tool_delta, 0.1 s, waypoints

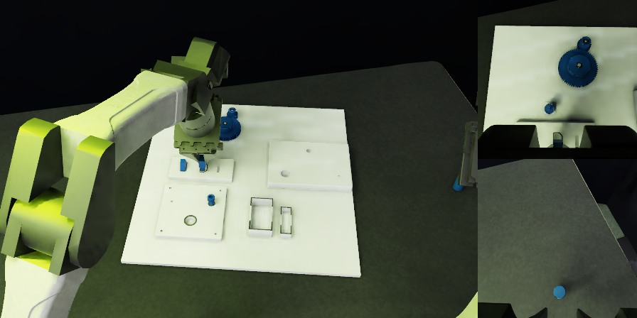R 392 659 531, 9 72 69, 99 1 -14, 36. L -69 669 592, 3 87 50, 100 0 -6, 9. Camera 717, 0 75 66, 100 0 0

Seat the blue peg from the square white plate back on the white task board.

R506499519500501499499 L501499498500500500491
